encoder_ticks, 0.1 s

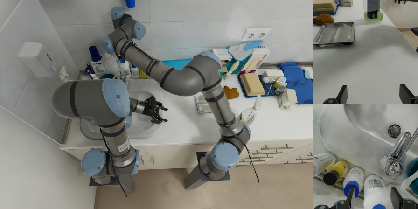R joints -43 -132 -45 -93 90 201, 627 173 233, 0 0 -100, -44 90 0, 56. L joints -90 -104 -148 -28 30 100, 303 -61 62, -8 -87 -49, -100 9 0, 78. Camera -195 12 1015, 52 -1 -85, -4 -100 -1
1561,545,1537,993,3069,4335,56,1024,869,367,1729,2385,3190,78

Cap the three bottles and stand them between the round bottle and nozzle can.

1562,556,1520,997,3070,4336,56,1024,869,367,1729,2385,3190,78
